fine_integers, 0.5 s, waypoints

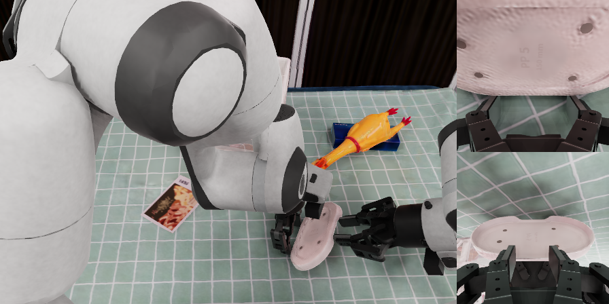R 314 -176 94, 29 74 -60, -93 37 0, 36. L 349 -81 14, -7 -19 -98, -94 35 0, 66. Camera -159 37 795, 69 2 -72, 4 -100 1
31359,-17605,9358,-12943,18980,6428,3582,34938,-8140,1443,16916,-24348,1737,6588

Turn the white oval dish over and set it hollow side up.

32647,-14178,11238,-13017,18973,6528,3571,35040,-7802,1743,16069,-23263,2938,6600
